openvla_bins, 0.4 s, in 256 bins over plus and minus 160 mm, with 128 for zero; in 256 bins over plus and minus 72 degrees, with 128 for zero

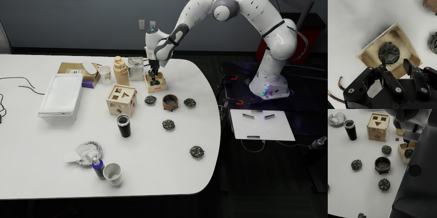R -61 -224 1546, 1 65 76, -38 70 -60, 46. Camera 1140, 0 -64 -77

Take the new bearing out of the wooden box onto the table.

128 128 128 128 128 128 134
